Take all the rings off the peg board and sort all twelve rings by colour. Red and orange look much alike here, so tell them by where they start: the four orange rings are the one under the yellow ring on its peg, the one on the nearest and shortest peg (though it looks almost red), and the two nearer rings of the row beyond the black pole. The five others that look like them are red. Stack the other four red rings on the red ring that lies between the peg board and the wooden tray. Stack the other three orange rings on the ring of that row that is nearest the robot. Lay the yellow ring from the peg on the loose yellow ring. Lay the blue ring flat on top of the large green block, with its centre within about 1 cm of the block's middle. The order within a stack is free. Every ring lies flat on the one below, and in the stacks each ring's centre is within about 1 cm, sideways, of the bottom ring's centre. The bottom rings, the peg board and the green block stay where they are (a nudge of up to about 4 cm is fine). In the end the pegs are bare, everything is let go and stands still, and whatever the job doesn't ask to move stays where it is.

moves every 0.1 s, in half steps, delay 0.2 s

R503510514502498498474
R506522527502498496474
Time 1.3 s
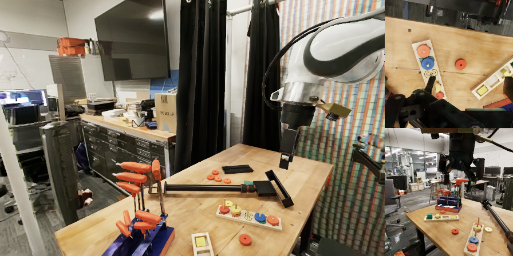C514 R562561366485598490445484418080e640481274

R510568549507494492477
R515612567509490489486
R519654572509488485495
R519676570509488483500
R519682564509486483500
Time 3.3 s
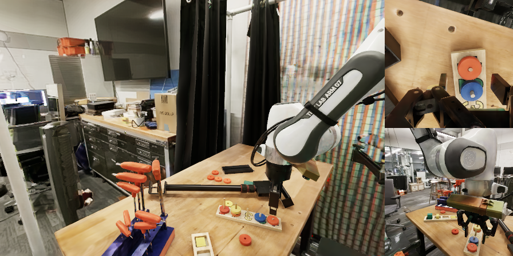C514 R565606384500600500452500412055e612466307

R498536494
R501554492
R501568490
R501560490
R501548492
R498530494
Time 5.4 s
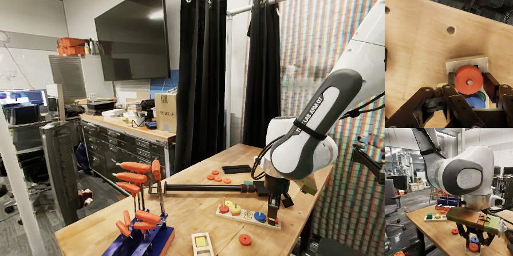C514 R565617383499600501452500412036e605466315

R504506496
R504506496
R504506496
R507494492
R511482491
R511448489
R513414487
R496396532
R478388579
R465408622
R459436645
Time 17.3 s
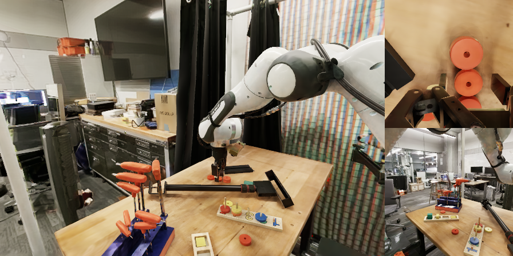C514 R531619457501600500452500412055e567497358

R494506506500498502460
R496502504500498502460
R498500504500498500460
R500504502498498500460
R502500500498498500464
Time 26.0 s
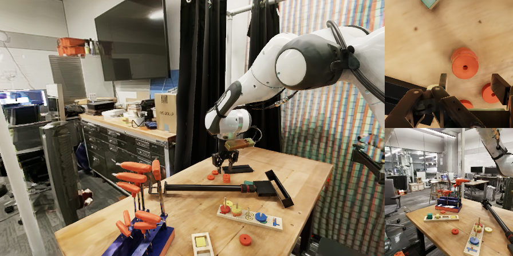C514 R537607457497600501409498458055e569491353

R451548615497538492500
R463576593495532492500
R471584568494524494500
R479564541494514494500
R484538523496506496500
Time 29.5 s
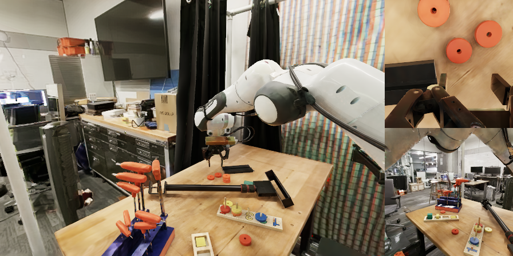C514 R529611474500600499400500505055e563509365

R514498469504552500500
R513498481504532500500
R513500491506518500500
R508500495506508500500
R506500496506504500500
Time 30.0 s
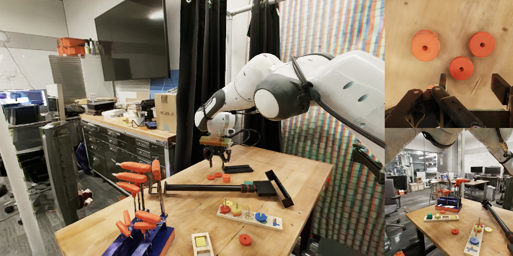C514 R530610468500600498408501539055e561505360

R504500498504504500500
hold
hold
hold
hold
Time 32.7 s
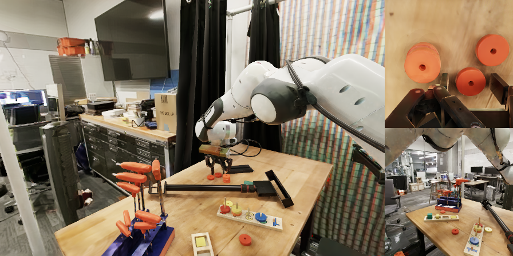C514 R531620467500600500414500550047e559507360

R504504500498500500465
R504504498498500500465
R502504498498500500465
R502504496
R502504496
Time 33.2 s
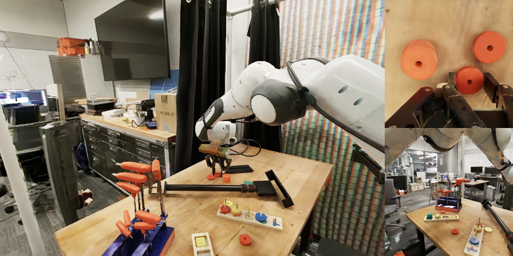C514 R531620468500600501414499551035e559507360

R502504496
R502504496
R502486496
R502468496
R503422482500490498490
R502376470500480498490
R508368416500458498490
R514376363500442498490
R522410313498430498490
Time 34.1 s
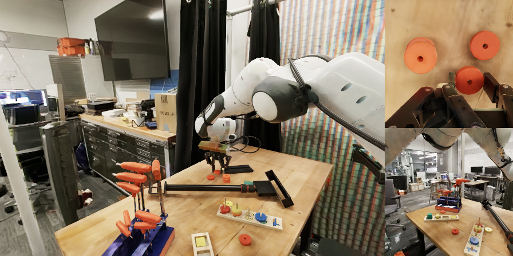C514 R530611468500600501410500545035e561502357

R526438283498424500490
R529460274500420502490
R533472270502420504490
R533480270502418504490
R531482270502418506490
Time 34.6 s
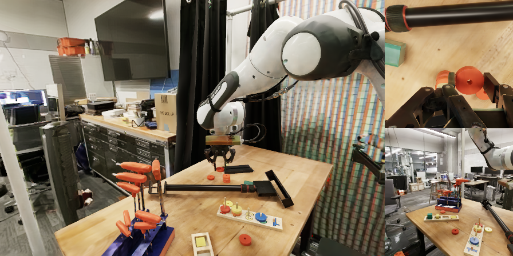C514 R531601439503600499400503503035e571482340

R528488269501416508490
R525492273501416508490
R523500277501416510490
R521506279501416510490
R520518289501416510490
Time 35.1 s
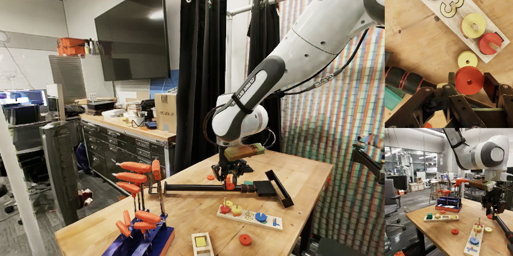C514 R534601406505600499408504461035e587470325

R519528297501416510490
R518530339501432510490
R515530381503446510490
R512518427503464510490
R507506456503476508490
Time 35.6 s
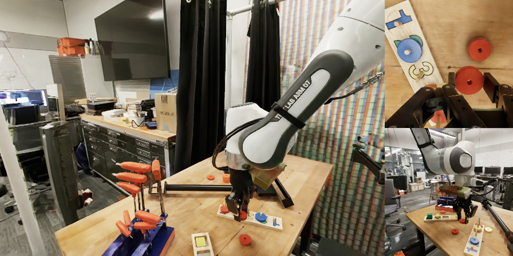C514 R536607372504600499436502423035e603466315

R504498472503484508490
R502494478503488508490
R502494480501490508490
R502494478502490506490
R504494480502492506490
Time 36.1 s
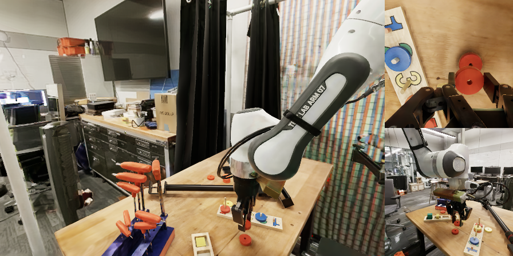C514 R537609369503600499440501420035e605466314

R503496486502494504490
R502496494
hold
hold
R500502504
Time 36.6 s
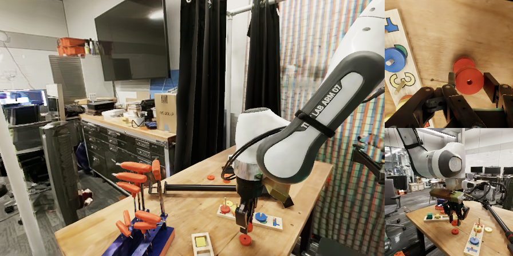C514 R538608366500600500444500417035e609466312

R500504504
R500504504
R500504504
R500504504
R500504504
R500504504
R498502504
R498502504
R496500504
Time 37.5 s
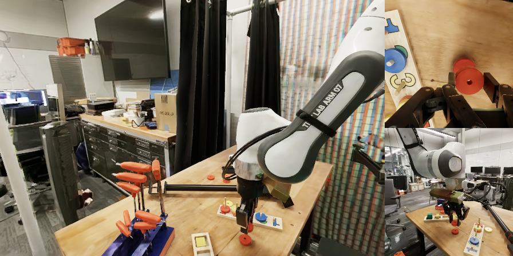C514 R538608366500600500444500417035e609466313

R496498504
hold
hold
hold
hold
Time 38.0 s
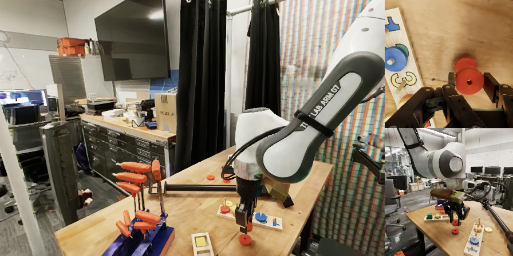C514 R537608367500600501444501417035e608466313

hold
R500514498500492500490
R500530496500484500490
R500546498500482500490
R502556496498484500490
R504552496498490500490
R504542496
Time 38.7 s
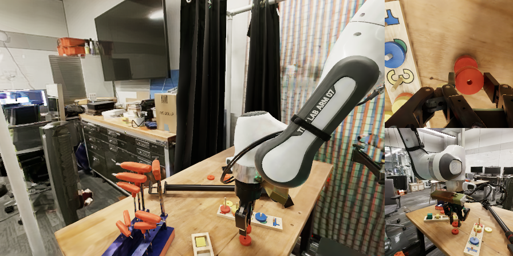C514 R537611367501600501450501414035e605466314

R502526496
R502512496
R500504496
R500500496
R500500496
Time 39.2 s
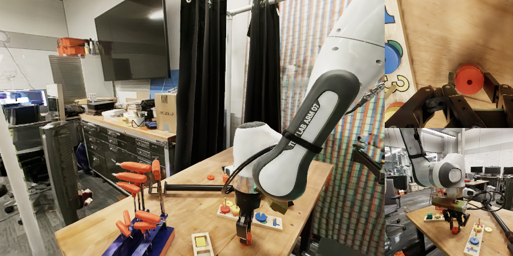C514 R537617367502600502453502412035e598467317

R500500496
R500500496
R500500494
R500500494498500502520
R502500494500500502520
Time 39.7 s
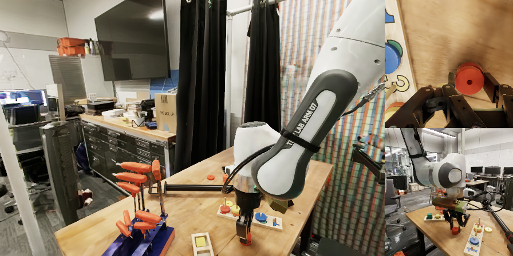C514 R537617367501600501453501412035e598467317

R502500496500500502520
R502498498500500500513
R500498498500500500505
hold
hold
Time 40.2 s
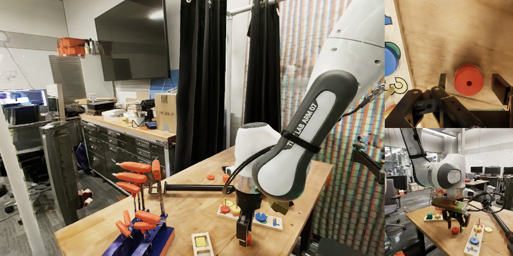C514 R537618366500600500452500412055e599467317

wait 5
R502484498
R502468498
R496428520
R491394541500498498500
R479388589500494498500
R469398624502492498500
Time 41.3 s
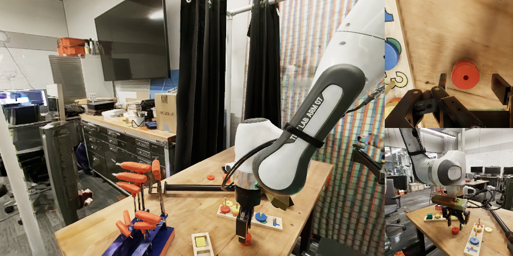C514 R536611367499600499454499411055e602467316

R465440648502488496500
R462480658500486494500
R468516630499488490500
R472540602499490488500
R479540563499494488500
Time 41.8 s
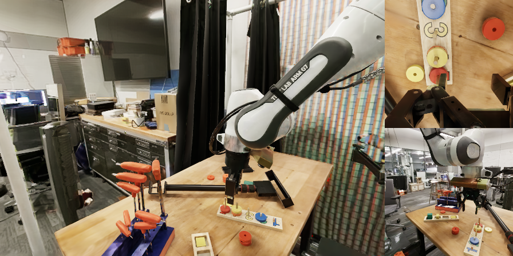C514 R530596389495600501459499409055e604467317

R483532537499496490500
R488520523498498494500
R491510517
R493506516
R493506514
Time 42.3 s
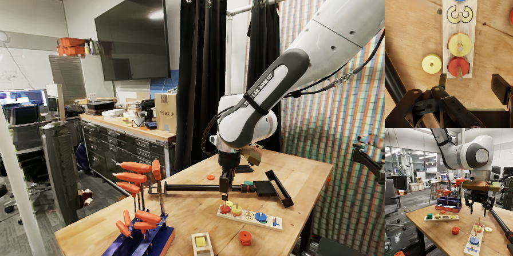C514 R528600395499600501461500408055e593468321

R495508512
R497508508
R500506504
hold
hold
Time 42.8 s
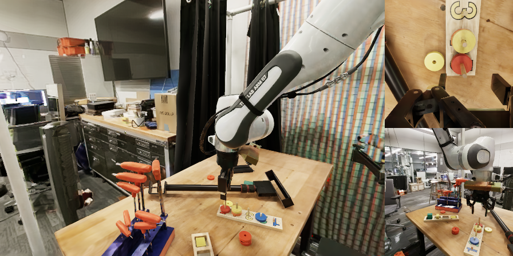C514 R528601397500600500461500408055e591469322

R500496496
R500496496
R500496496
R500496496
R500496496
R500496496
R500496496
R500496496
R502498498
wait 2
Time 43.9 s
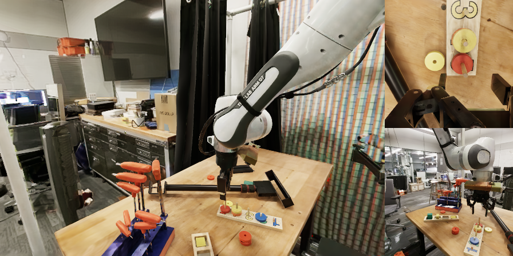C514 R527601397500600500462500408055e590469322

hold
R502502496
R502502496
hold
hold
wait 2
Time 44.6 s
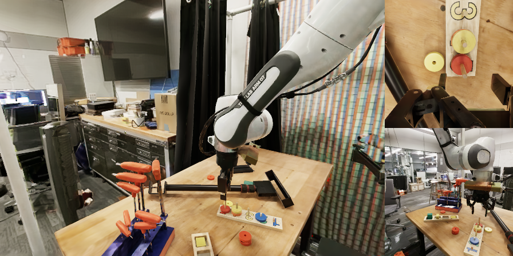C514 R528601397500600500461500408055e590469322

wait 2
R500516504
R502532506
R501554508
R499572512
R499580514
R497582516
R495568516
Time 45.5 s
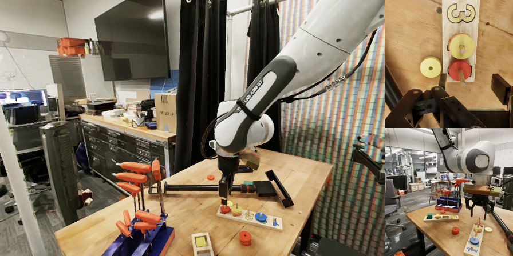C514 R528606396499600499461498408055e588469323

R495554516
R495534516
R495522518
R495514518
R495510518
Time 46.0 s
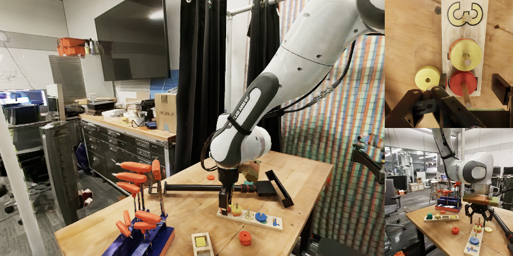C514 R529615395500600499461499408055e580472325

R495510518
R493510516
R495510514
R495508512
R495506508502500498460
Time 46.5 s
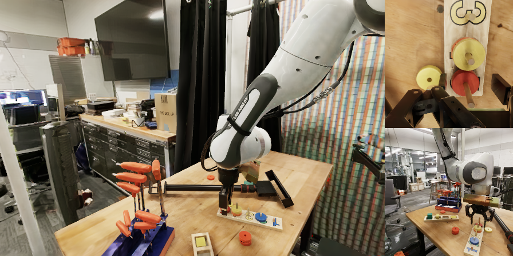C514 R528616397499600500461499408055e579472326

R498502506500500498460
R498500502500500498460
R500498500500500500460
R502500496500500500464
R502500496500500500464
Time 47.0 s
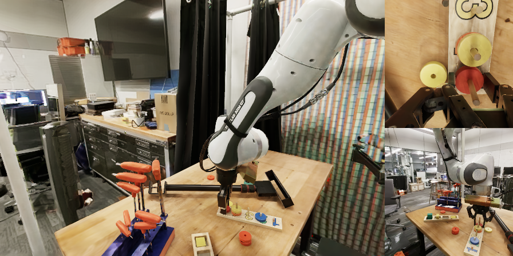C514 R527617398500600501462500408036e578473327

R502500496500500500464
R502500496
R502500496
R502500496
R502500496
R505488492
R507476490
R509438489
R509400487
R509350485
R509316483
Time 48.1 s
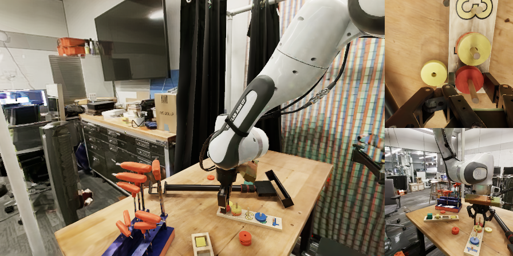C514 R528613398501600501463501407036e583472325

R517306459
R527310434
R542374391
R553432356
R559522352
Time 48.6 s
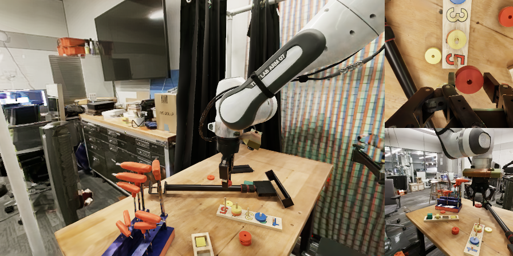C514 R528586393500600500463500407036e602467317

R559584362
R548628399
R535652430
R523628464
R513600487504504496490
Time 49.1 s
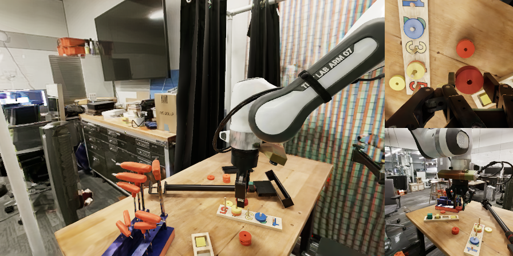C514 R536595368499600499463498407036e617467309

R506556504502504496490
R499526510
R495508510
R493498510
R493496510
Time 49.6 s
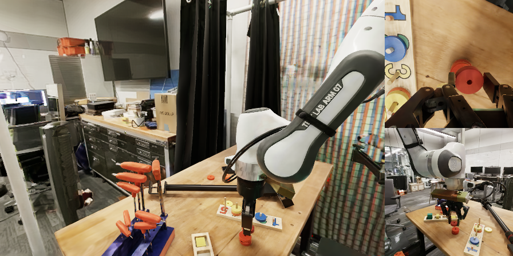C514 R538608365501600499463500407036e610466312

R493496508
R496498506
hold
hold
hold
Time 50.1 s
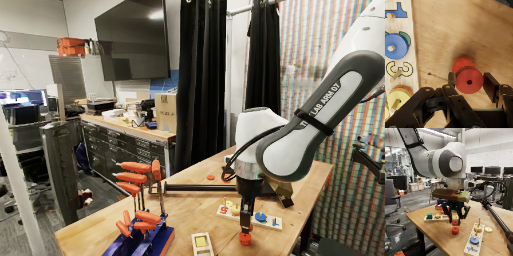C514 R537608366500600500461500408036e609466313

hold
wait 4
R500510500
R500522500
R500532500
R502542498
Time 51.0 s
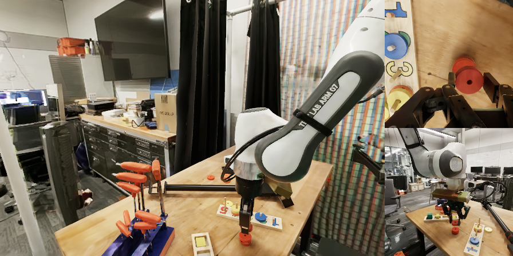C514 R537608366500600500461500408036e608466313

R502538496
R502530494
R502520494
R501510492
R499504492
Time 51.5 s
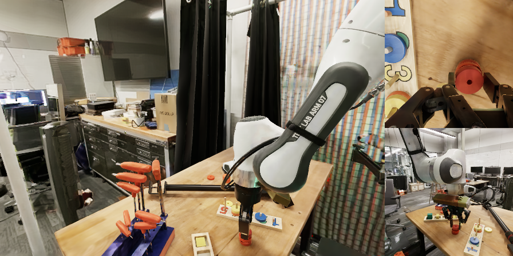C514 R537614367502600501462502408036e602467316

R499502492
R499500492
R499500492
R500500494
R500500494
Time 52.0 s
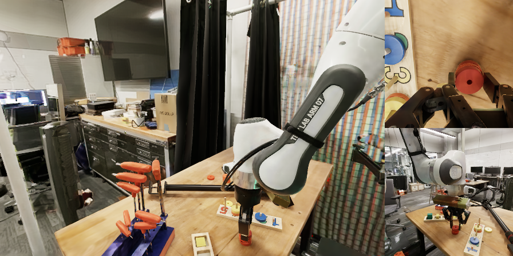C514 R537614367501600501461501408036e601467316

R502500494500498502520
R502500496500498502520
R502500496500498502520
R502498498500500500513
R500496500500500500505
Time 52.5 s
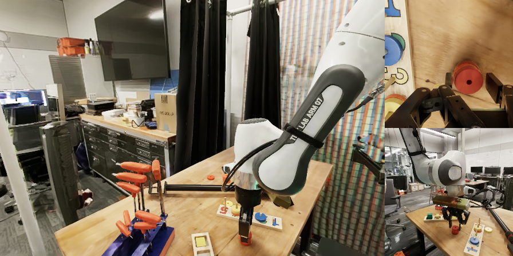C514 R537615366500600500461500408050e601467316

hold
hold
hold
hold
hold
hold
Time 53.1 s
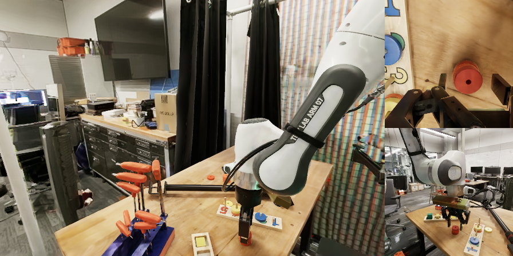C514 R537615366500600500462500408055e602467316

hold
R504486498
R504470498
R487436491502500504500
R467406485503498508500
R426410468509498517500
R393426454512498523500
R370458440514498527500
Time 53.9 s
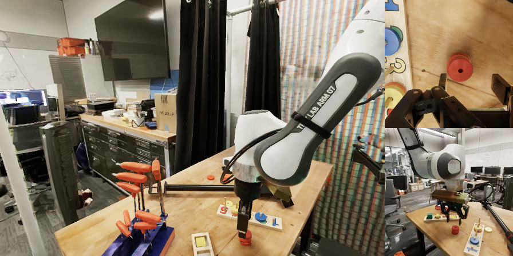C514 R532605364495600501463499407055e608466313

R355486431514498529500
R349510426512498531500
R349526428512498531500
R353544433510498531500
R354558439510498529500
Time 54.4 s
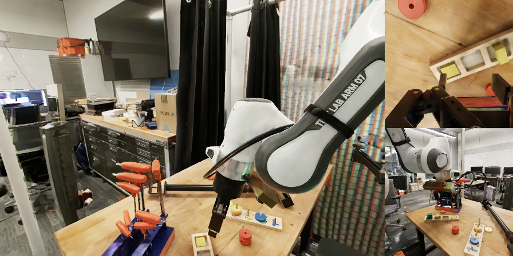C514 R507597352474596509467500406055e607467311

R383564455508500523500
R410564473509500515500
R441552489505502508500
R462536497
R474520502
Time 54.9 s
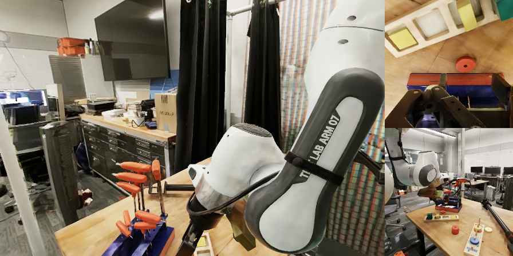C514 R490604343460591513469500405055e589468312

R480512502
R482508501
R484510497
R486510495
R490510497
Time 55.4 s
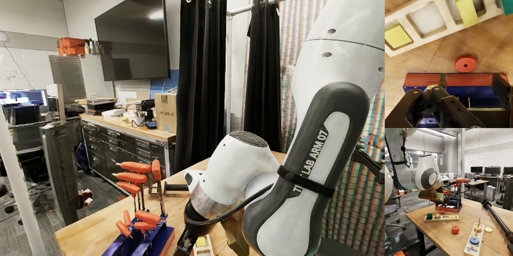C514 R487606344459590514468500405055e583469313

R494508500
R498504502
hold
hold
R502496500
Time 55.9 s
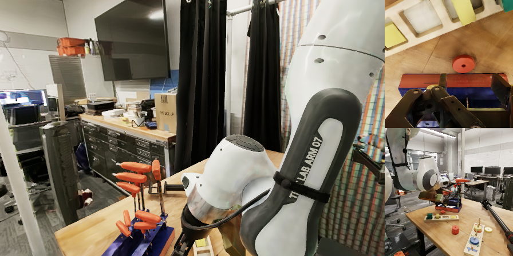C514 R486608343459590514468500405055e580470313

R502496498
R502496498
R502496498
R502496498
R502496498
R502496498
R502496498
R502496498
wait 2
R504500498
R504502498
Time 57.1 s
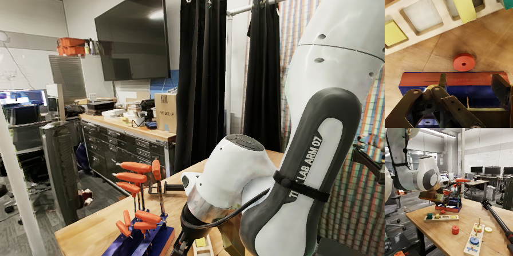C514 R486607343458590514468500405055e580470313

R504502498
R502504498
R500508500
R492522503
R485538507
R475558510
R465572515
R461570515
R461562515
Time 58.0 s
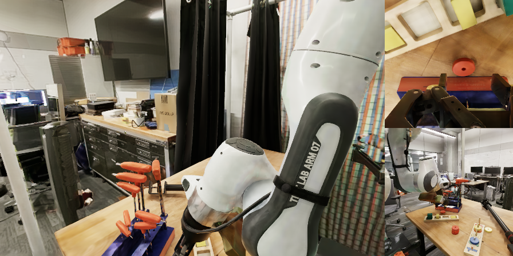C514 R486611343459590514468500405055e577471314

R467544514
R473528510
R477516508
R481512507
R483510507
